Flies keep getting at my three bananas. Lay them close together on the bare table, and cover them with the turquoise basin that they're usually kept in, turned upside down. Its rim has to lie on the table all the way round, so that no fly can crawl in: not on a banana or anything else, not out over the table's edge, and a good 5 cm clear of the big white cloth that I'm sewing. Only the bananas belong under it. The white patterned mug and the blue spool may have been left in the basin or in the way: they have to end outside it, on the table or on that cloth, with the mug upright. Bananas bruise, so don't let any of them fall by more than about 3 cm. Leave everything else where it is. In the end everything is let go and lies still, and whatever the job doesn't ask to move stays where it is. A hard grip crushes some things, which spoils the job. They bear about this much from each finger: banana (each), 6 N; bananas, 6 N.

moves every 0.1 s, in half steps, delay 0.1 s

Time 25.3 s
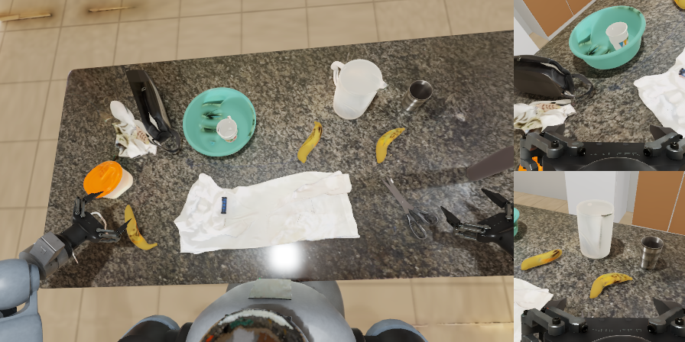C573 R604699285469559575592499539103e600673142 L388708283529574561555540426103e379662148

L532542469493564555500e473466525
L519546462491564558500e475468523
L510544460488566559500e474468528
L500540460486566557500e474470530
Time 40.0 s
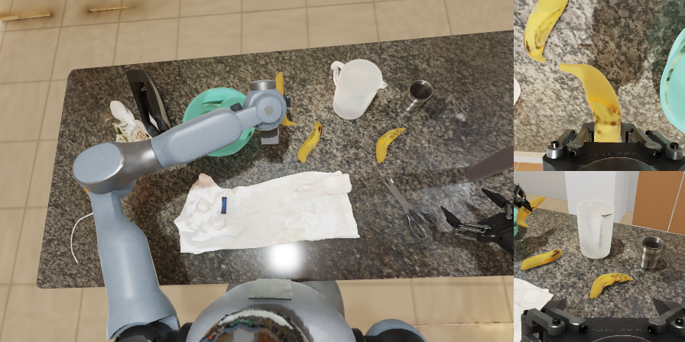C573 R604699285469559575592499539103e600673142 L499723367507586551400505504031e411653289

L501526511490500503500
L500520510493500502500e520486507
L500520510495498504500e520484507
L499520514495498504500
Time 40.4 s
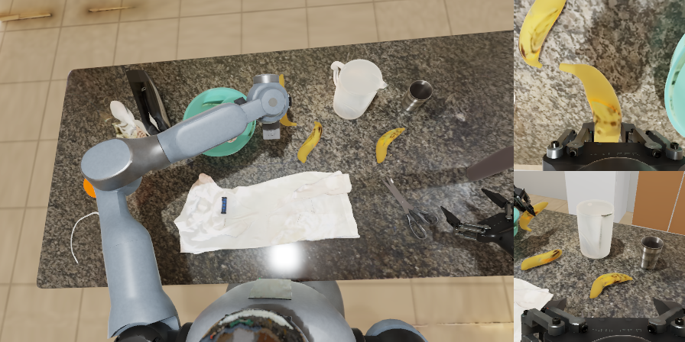C573 R604699285469559575592499539103e600673142 L499728369505588547400504503031e415653290

L503524512493500502500
L499528512490500503500
L500528510490500503500
L500526513493498502500
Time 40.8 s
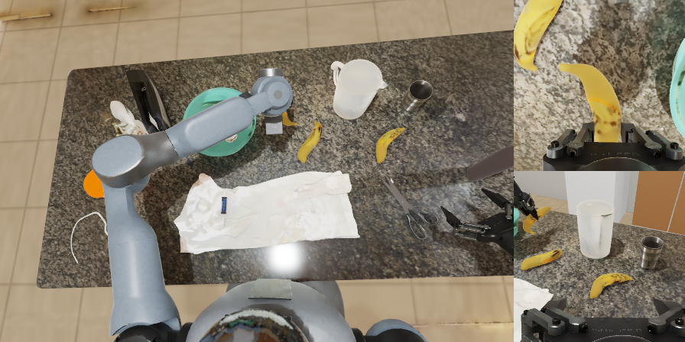C573 R604699285469559575592499539103e600673142 L500733371504591542400502504031e420653292

L499528512492498504500
L501522508493500502500e524494505
L500520507e518494503
L495522509496500502500
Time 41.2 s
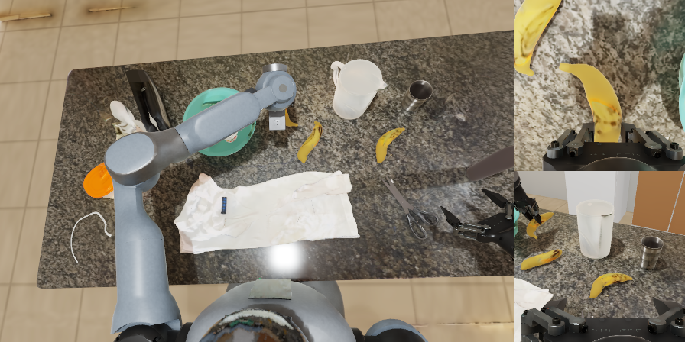C573 R604699285469559575592499539103e600673142 L501739372502593538400501503031e425654293

L500526507
L501530506
L499530504496500502500
L500530503
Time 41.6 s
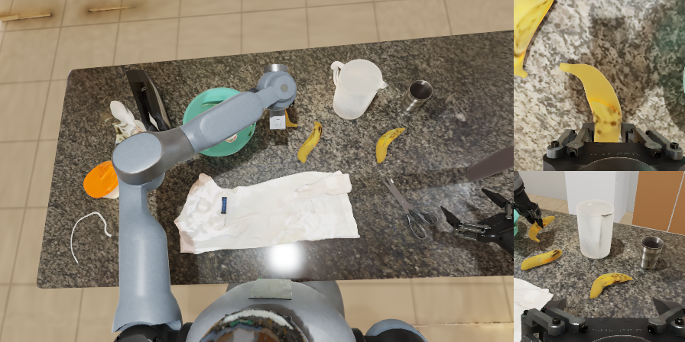C573 R604699285469559575592499539103e600673142 L501745373501593536400500504031e428656293

L501528506496498502500
L498522503e516494502
L499522502e510492503
L495520506
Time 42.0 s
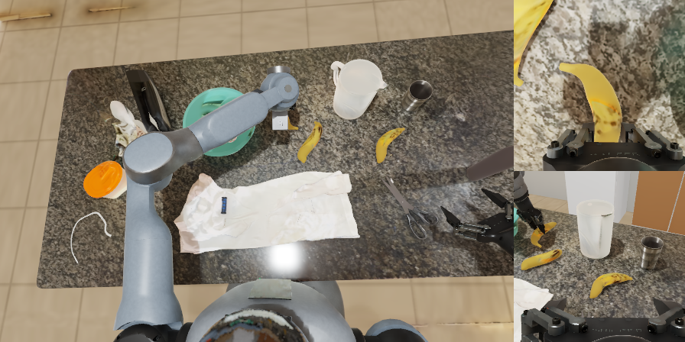C573 R604699285469559575592499539103e600673142 L501749374500594534400499503031e431657294

L496520505
L500520500
L500516500
L500508500498500499514
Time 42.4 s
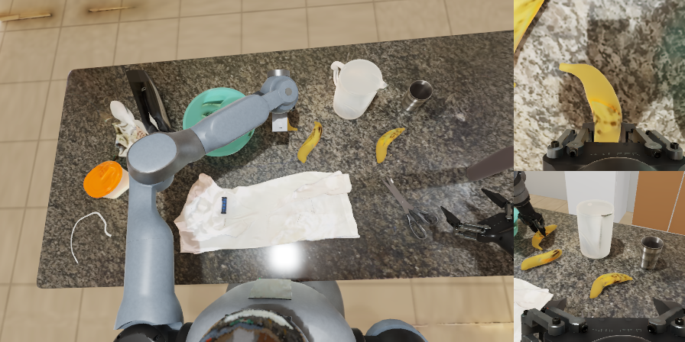C573 R604699285469559575592499539103e600673142 L501753374500594534400499503031e432658294

L500502500498500499506
hold
hold
hold
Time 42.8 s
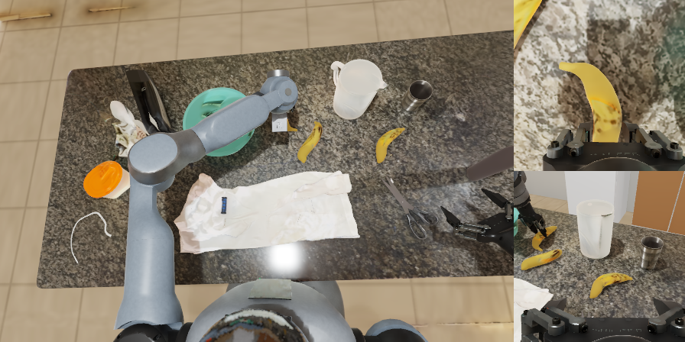C573 R604699285469559575592499539103e600673142 L501753374500594534400499503038e432658294

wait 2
L500488497
L498476496
L500476497e494476501
L500476497e496474502
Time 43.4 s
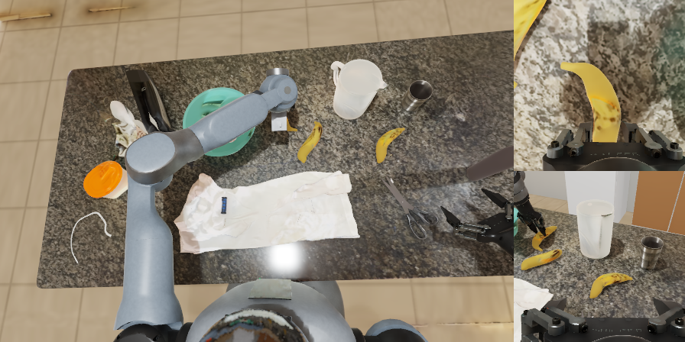C573 R604699285469559575592499539103e600673142 L501750373501594533400500503038e431656294

L498474496
L498470496
L498470496
L500478497
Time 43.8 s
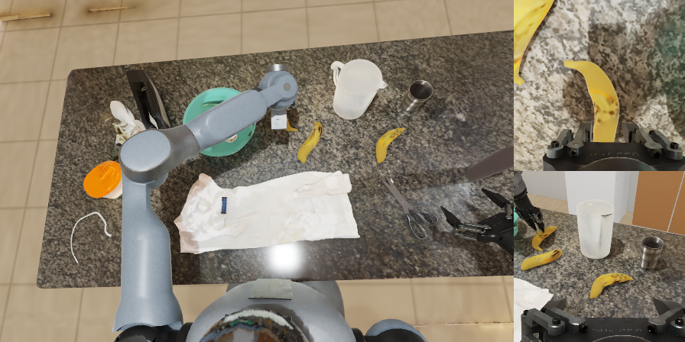C573 R604699285469559575592499539103e600673142 L501745373500594533400499503038e430652294

L501478496502500501515
L499474494500500500515
L501468496501500498511
L497468498
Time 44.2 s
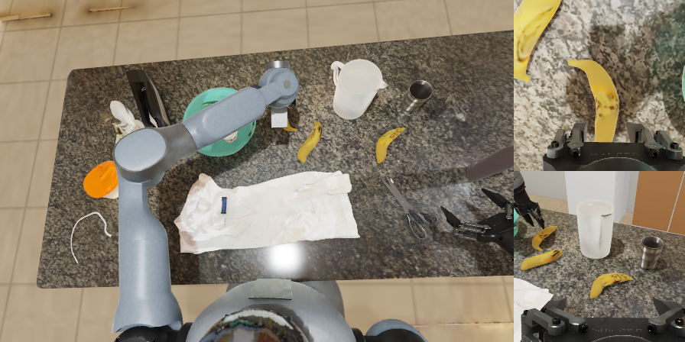C573 R604699285469559575592499539103e600673142 L501739372501594534400500503052e428649294

L501478496
L499478494503502500500
L495476491507500498500
L496470489510500497500
